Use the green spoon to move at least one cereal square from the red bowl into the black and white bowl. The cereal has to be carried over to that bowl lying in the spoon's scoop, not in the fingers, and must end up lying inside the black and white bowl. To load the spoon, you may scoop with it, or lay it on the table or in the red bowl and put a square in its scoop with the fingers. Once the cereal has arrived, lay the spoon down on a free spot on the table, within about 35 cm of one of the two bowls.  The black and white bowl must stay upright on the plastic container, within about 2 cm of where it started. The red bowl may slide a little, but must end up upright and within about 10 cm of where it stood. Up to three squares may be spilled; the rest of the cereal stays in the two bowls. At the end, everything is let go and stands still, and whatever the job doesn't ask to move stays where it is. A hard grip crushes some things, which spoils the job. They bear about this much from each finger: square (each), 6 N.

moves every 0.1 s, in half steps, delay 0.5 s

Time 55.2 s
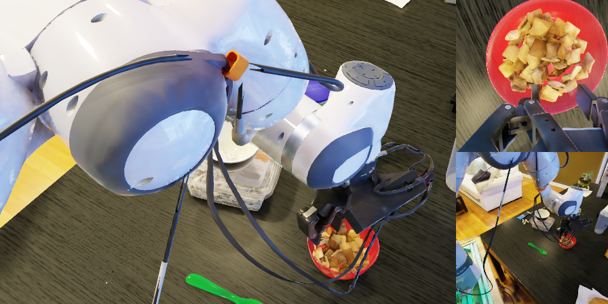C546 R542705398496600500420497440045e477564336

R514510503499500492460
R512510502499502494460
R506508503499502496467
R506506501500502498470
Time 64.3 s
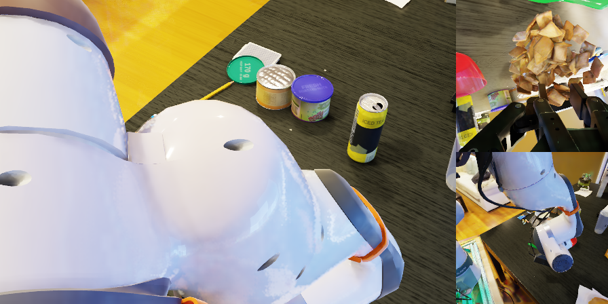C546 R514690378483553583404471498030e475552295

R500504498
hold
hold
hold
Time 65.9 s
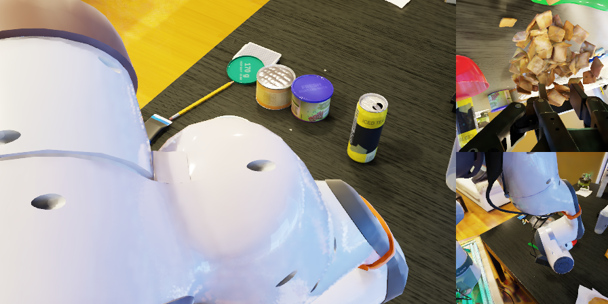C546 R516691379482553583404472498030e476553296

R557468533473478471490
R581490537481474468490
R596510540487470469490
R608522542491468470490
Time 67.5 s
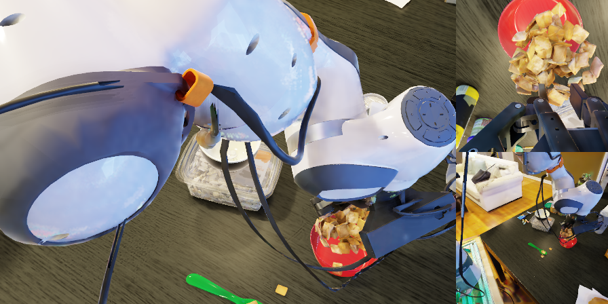C546 R543682396491594532413509451030e471551321

R509592498484500501490
R510598492489502502490
R512588492495504503490
R511578498
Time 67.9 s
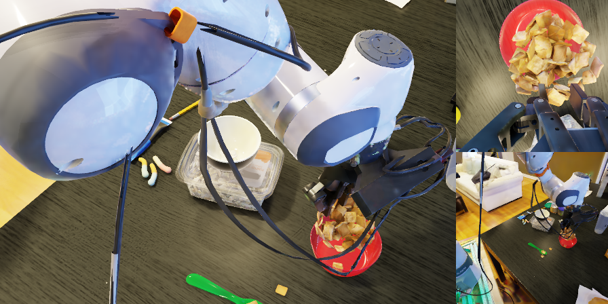C546 R542687399500600507420504441030e469554332

R509566504
R507558505
R505548505
R505540505
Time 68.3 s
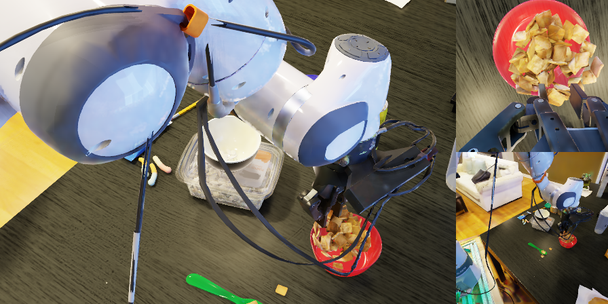C546 R542697398500600500421500439030e471559337

R503532505
R503528505
R503528505
R504528503
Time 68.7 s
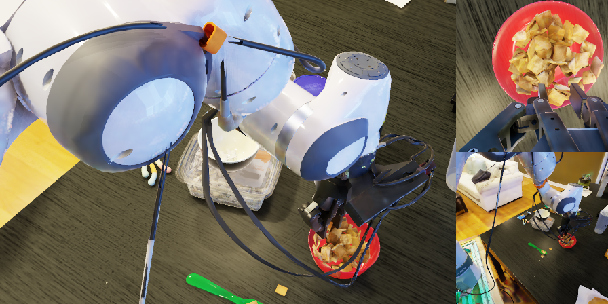C546 R543701398500600500421500439030e473562339

R502526502
R502520502
R502512502
R502504500
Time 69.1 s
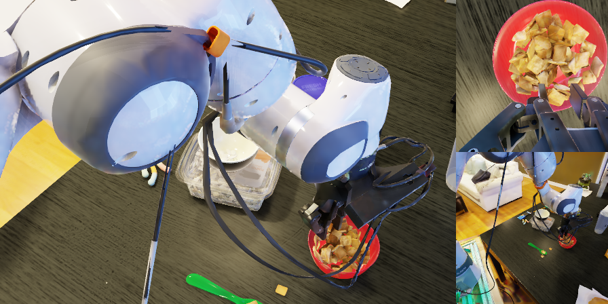C546 R543702398500600500420500439030e473563339

R500504500
R498504500
R498504498
R498504498
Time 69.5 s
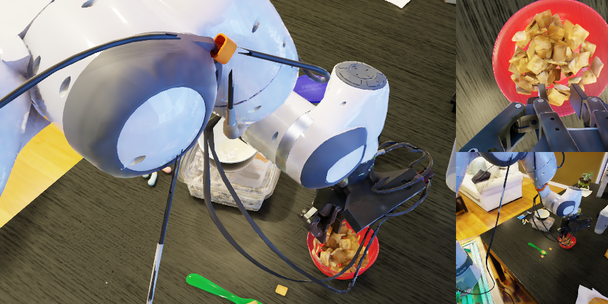C546 R543705398500600500420500440030e474564340

R498504498
R498504498
R498504500
R498504500
R498504498
R498504498500500500514
R498504500500500500511
R498502500500500500511
R500500500500500500506
R502466500
R502440500
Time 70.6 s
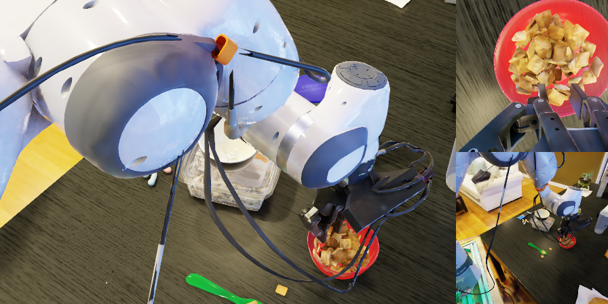C546 R544705399500600500420500441030e475565340

R487418496498498500500
R466400488496496497500
R418414473491490494500
R372436456485486491500
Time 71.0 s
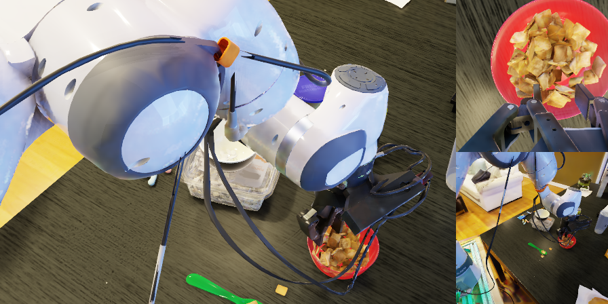C546 R543706399500600500420500440041e474564340

R337458448484482489500
R326472442482480485500
R326474438483476481500
R333472435482474478500
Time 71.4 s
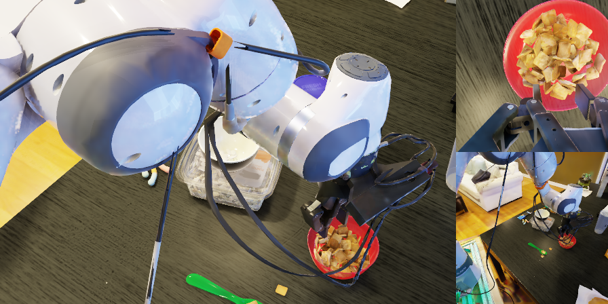C546 R542699399503600499422502438042e470560339

R337470434482472476500
R341466434480470474500
R353466438482470474500
R364466445484472477500
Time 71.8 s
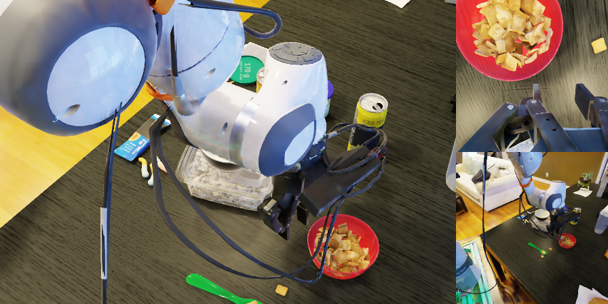C546 R522699395510599491429501430042e461552339

R395466452487480481500
R424466458489486484500
R464464465492494486500
R489464472496498491500
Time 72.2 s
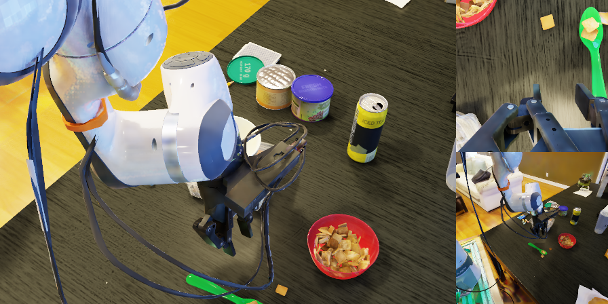C546 R499700388524595483442500419042e448546339

R504466476497502493500
R508466479497502493500
R506468481497502493500
R504470480497502493500
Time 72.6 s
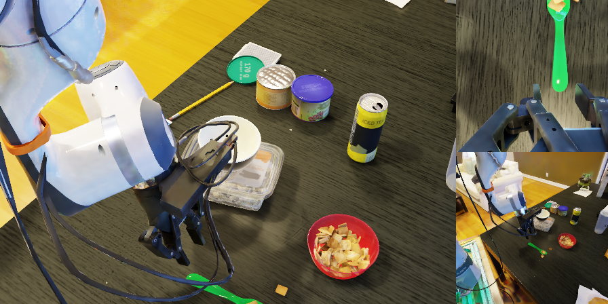C546 R484700385533593481452499413042e441543339

R501472486
R499478492
R499486496
R500494498
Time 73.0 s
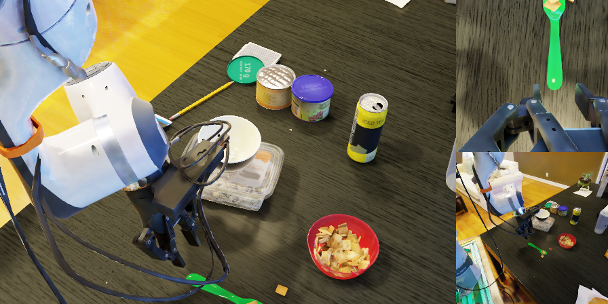C546 R484699383534592481452499412042e439542337

hold
R502504500
R502506502
R502506502
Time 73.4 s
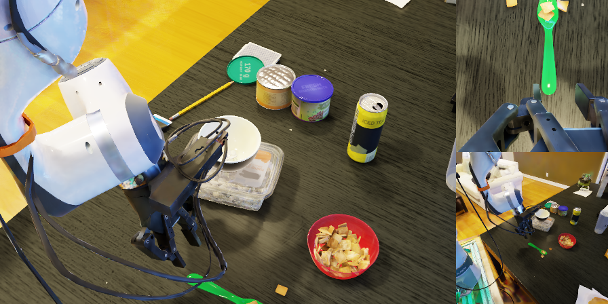C546 R484695382536591480451500413042e438540335

R502506502
R502506502
R502506502
R502506502
R502506502
R501506504
R501504504
R503502507
R501500506
R501500504
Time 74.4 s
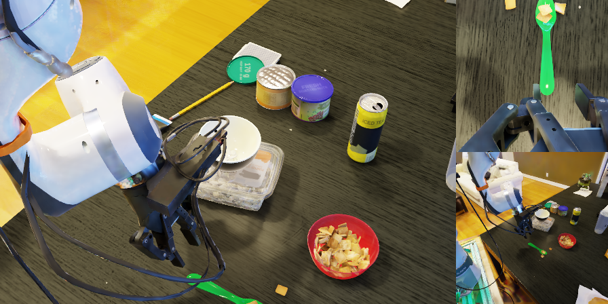C546 R484695381536591480451500413042e437540334

hold
hold
hold
R507522497
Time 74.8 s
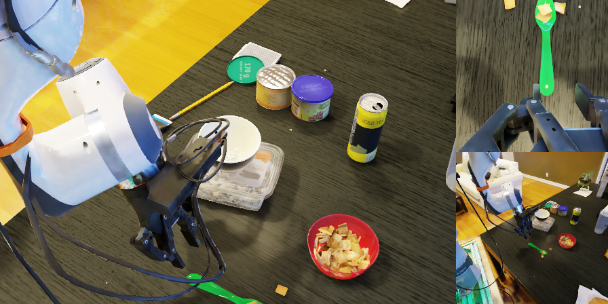C546 R484695381536591480451500413042e438540335

R514546492
R520564489
R524572490
R521564494
R519554497
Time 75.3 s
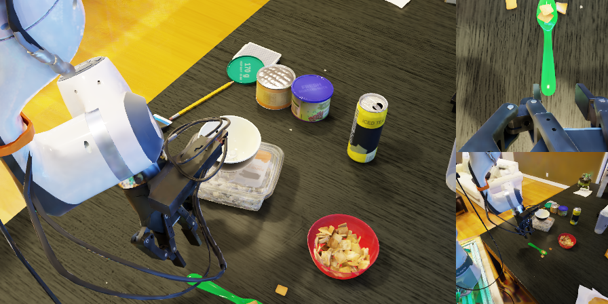C546 R485696381536591480451500413042e438541336

R516546501
R514538501
R512532502
R510524502
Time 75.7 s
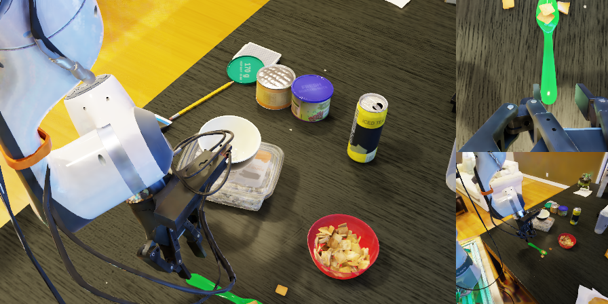C546 R487704379537591479451500413042e441544341

R508522501
R508520501
R508520499
R506520499
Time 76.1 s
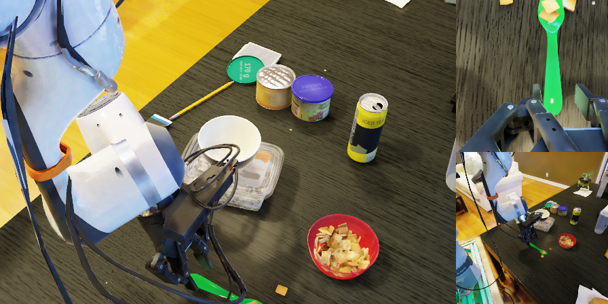C546 R489709378537590479451499413042e444548346

R504514501
R502510502
R502506502
R500502502
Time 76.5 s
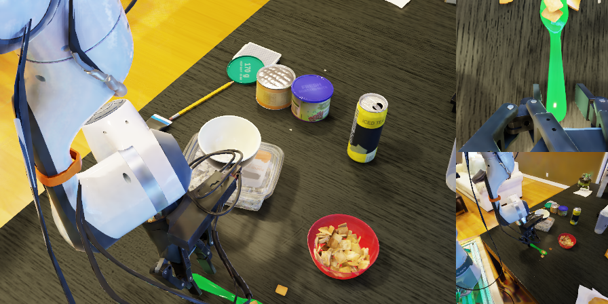C546 R491712378537590479451499413042e445551349

R500502502504500503460
R500500502504500503460
R500500500502500502461
R498500500502500502471
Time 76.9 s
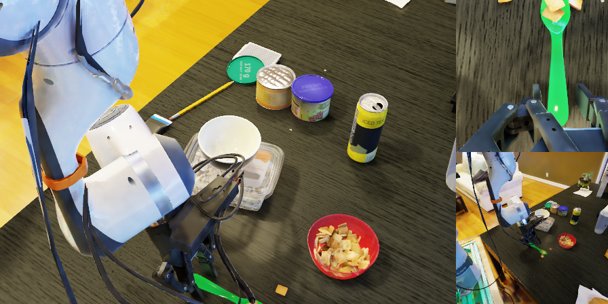C546 R491714378537590478451499413042e446552350

R496502497500500502480
R496502497500500502481
R496502497500500502481
R496502497500500502481
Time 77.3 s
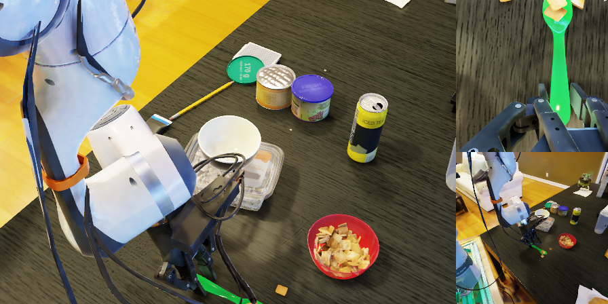C546 R491714379537591480451500413020e446552350

R496502497
R496502497
R496502497
R496502497
R496502497
R496502497
R496502497
R496502497
R496502497
R496502497
R496502497
R496502497
R496502497
R496502497
R496502497
R496502497
R496502497
R496468499508502512490
R496434501518502524490
R496400532520510524490
R498372557519518520490
R495362584514524513490
R485364595506526509490
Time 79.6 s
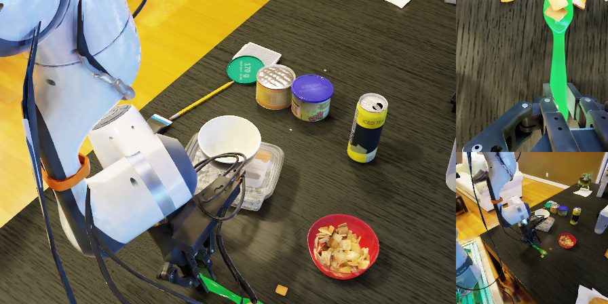C546 R492714379536591480451500413020e446551348

R482372600501528508490
R485380603499528508490
R491386602499530508490
R496390601498530510490
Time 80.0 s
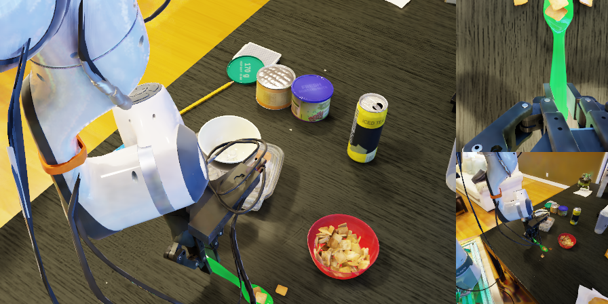C546 R494699389523597489441505420020e446545339

R495396605498532510490
R494402611500534510490
R488420620500536510490
R483442627500536512490
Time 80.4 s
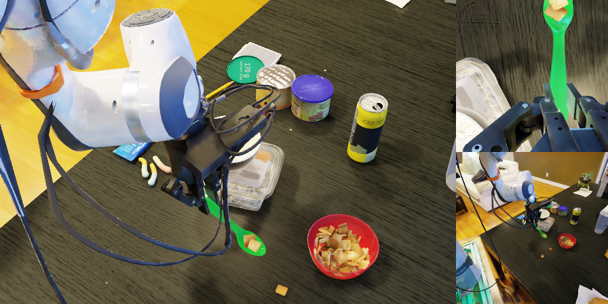C546 R493684404520597489430507429020e442541334

R480472633500534512490
R479492636500532512490
R479504636500532512490
R479508636502532513490
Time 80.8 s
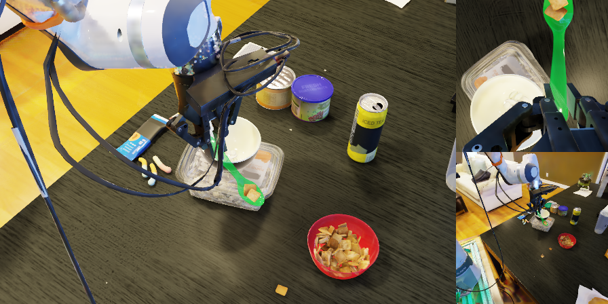C546 R496668420516598490419508442020e441542336

R479510636504532513490
R479508634506530513490
R480516600514522515490
R478524567521516516490
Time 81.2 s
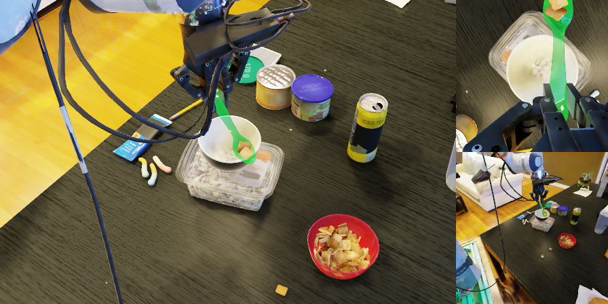C546 R496663440512599492410508458020e445549345

R478530529529508518490
R481532505537504519490
R479524484540500517490
R476514467540498517490
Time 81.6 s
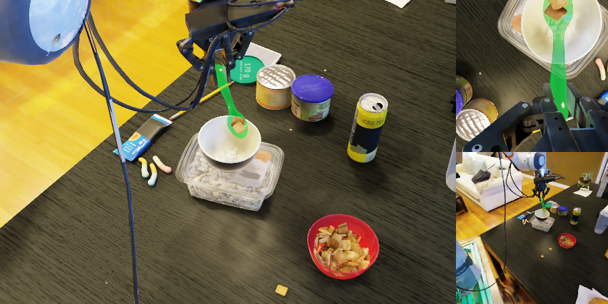C546 R497665456509600496405507470020e448556353

R472490454544496516490
R469470448548494517490
R470460442546492515490
R471456438545492512490
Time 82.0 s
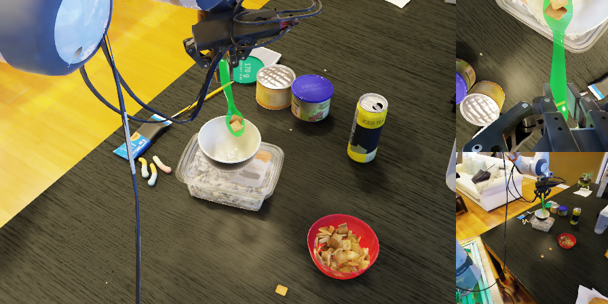C546 R499671461503599514403506476020e452557353

R472458440543494510490
R472462442541494508490
R471472456528492505490
R471482470514492501490
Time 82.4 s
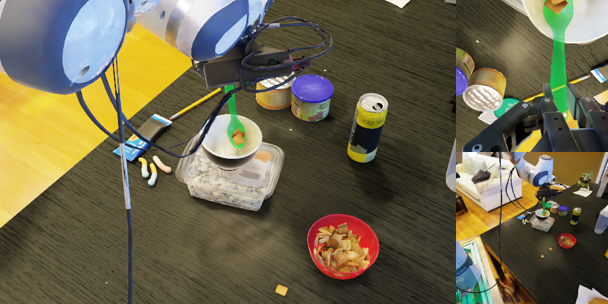C546 R500671458495592538402503479020e457553344

R468488488506492499490
R461490501502492498490
R460492505502492500490
R465492502500494500490
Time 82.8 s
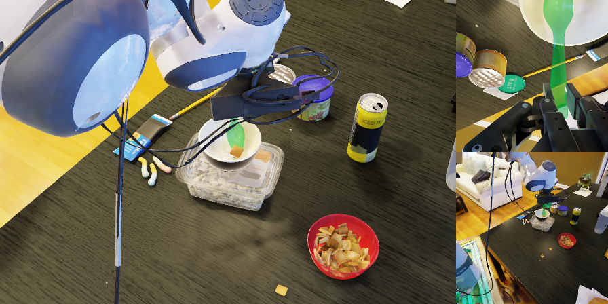C546 R501666450490581558402503480020e462550332

R476492500
R487492496
R492494497
R496496497
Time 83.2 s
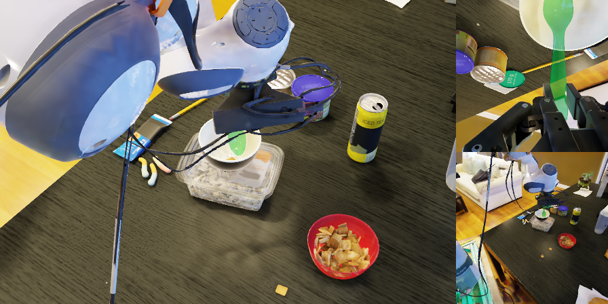C546 R500666449490580559402503478020e464549329

hold
hold
hold
hold
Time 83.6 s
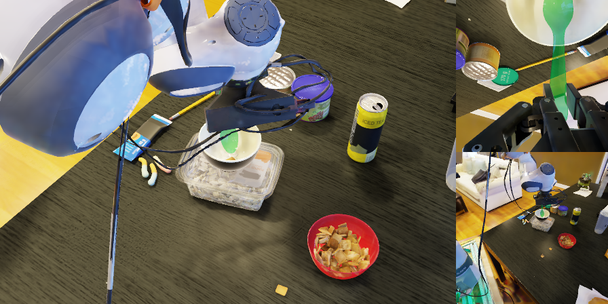C546 R497665449489580559403504477020e462548329

hold
hold
hold
hold
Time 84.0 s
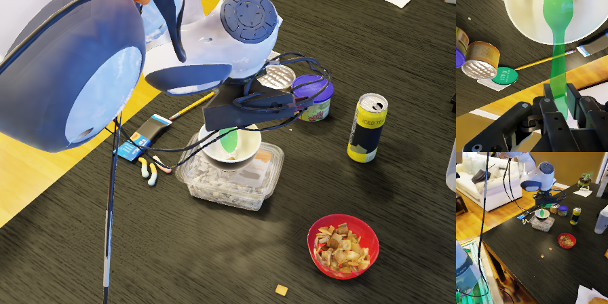C546 R497665449489580559403504477020e462547329

hold
hold
R501498504
R496484520484500497490
R498480522481500494490
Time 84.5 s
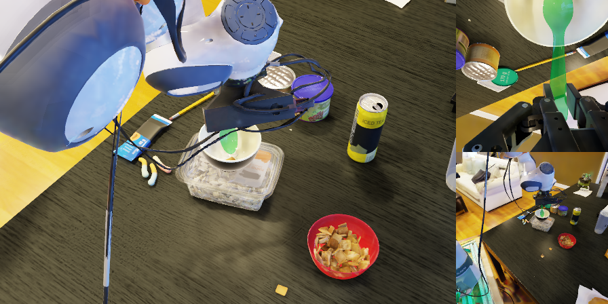C546 R497665449489580559403504477020e462547329

R492460541463500489490
R483450548450502487490
R483446550438504483490
R462468521437504480490
R444498494438506481490
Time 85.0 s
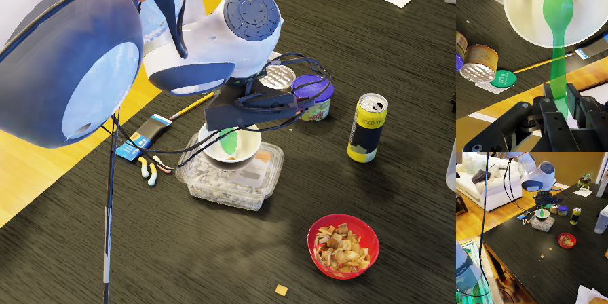C546 R497665450489583555403503476020e459547332

R425540456444506484490
R415566434450504485490
R411594421456502486490
R410612414458502486490
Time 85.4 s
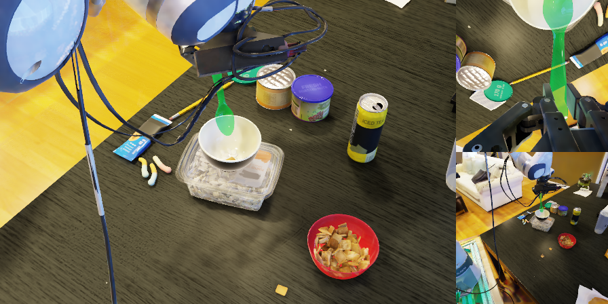C546 R492656456494595530404503473020e449546339

R412632413462502487490
R414646415463502489490
R417654418463500489490
R419660420463500489490
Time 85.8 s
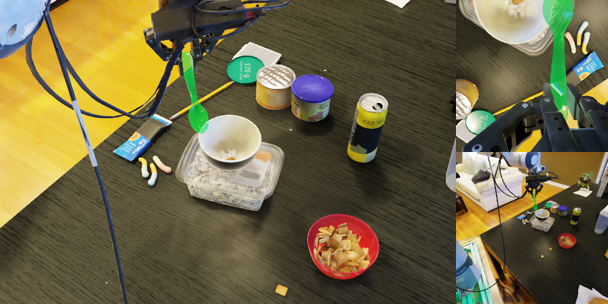C546 R479660449502600503404502474020e443546344

R421662422465500490490
R420662424467498490490
R441644443475498491490
R461626458481498492490
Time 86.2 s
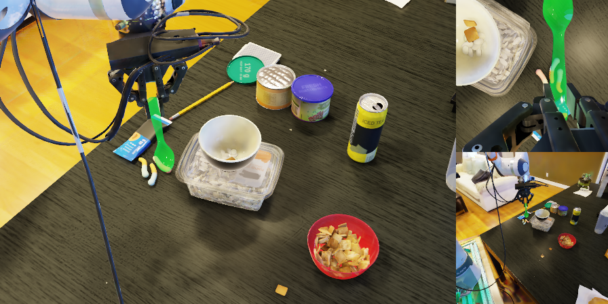C546 R464677436506598483403502474020e439549348

R483596481491498494490
R496576497
R500562510
R499556514
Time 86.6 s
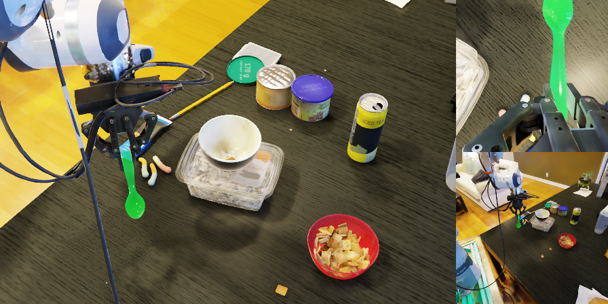C546 R452698424510594466404501474020e437555357

R496548513
R494540513
R494536513
R494532513
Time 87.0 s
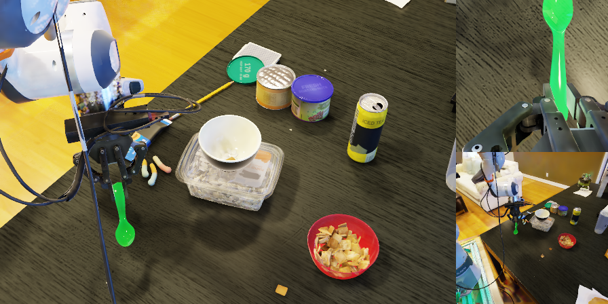C546 R450707420512591461404501474020e437561362

R494532511
R492532509
R493530507
R493522505
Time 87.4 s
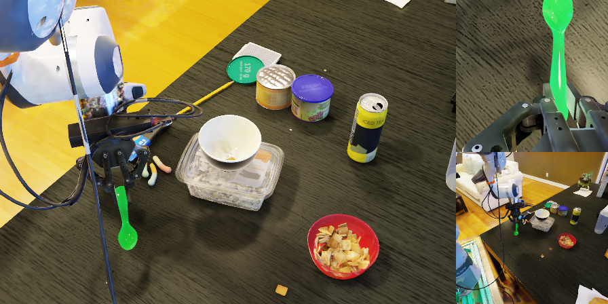C546 R451709420512591461403501474020e437563364

R495510505
R497500504
R497498504
hold
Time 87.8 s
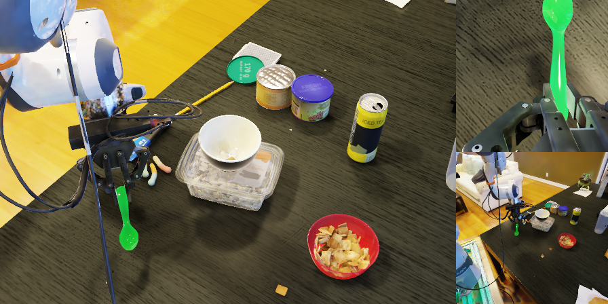C546 R451712421513592462404502473020e438563364

hold
R498498500500502500522
R500498498500502500522
R500496498500500500522
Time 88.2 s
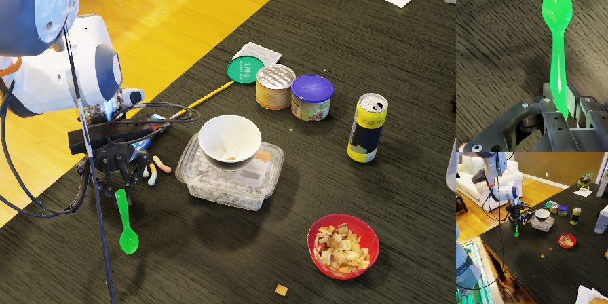C546 R450714422513592463404503473020e438565365

R500496498500500502514
R499472506500500502505
R495448515
R495408515498500502540
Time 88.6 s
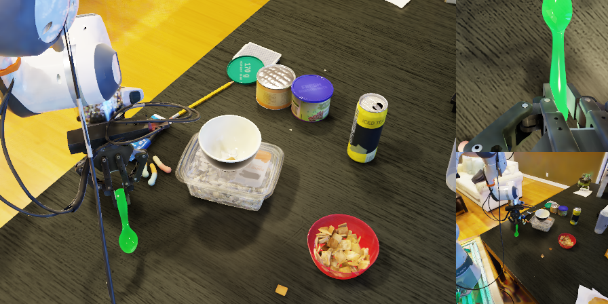C546 R450714422513592463404503473027e438565365

R495370507496500501540
R494352497496500501540
R494346489495500503535
R493372480495498503527
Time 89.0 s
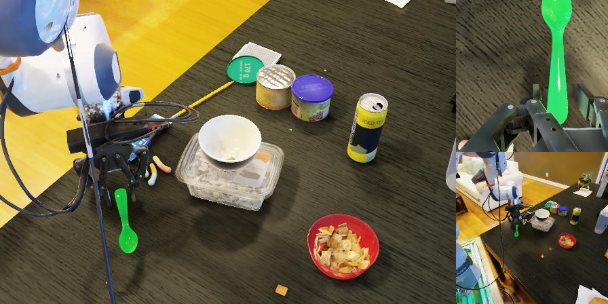C546 R450713423513592464404503473042e437564365

R493400474495498505518
R491440470495498505509
R490468468495498507500
R489484470495498507500
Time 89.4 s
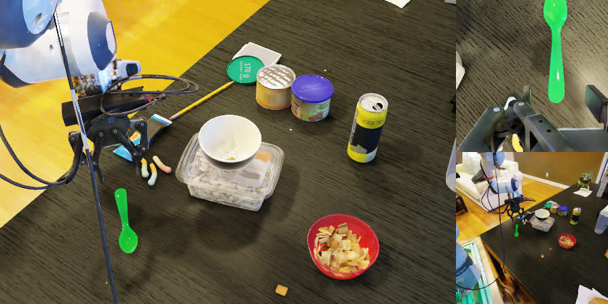C546 R450696428514592464404505474070e436558360

R489490472495498507500
R490488476495498507500
R490486478495498507500
R493486480495500505500
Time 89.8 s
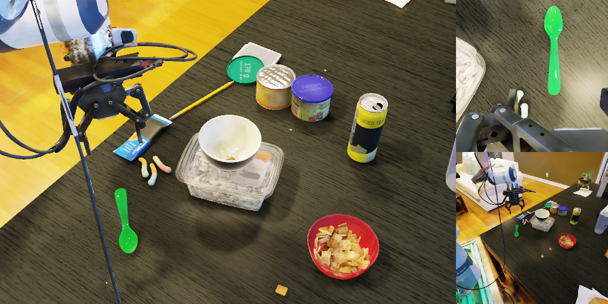C546 R450685428515592465404506474087e435553355

R497486485
R498490491
R499496496
hold
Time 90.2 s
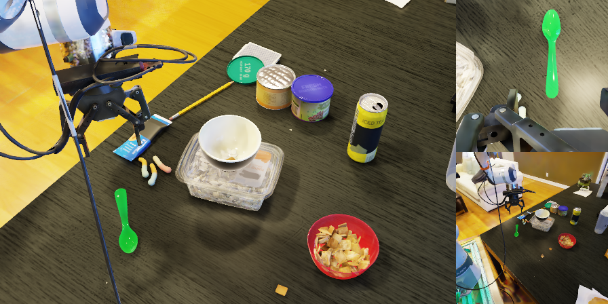C546 R450686426514592463404504473087e434552354

hold
R500504502
R499502504
R501502504
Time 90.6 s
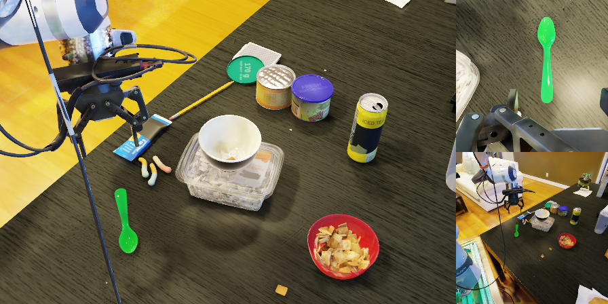C546 R449684424512592462404502473087e434551353

R499502504
R499502504
R501502504
R499502504
R501502504
R501502504
R501502504
R501502504
R499502504
R500504502
R500504502
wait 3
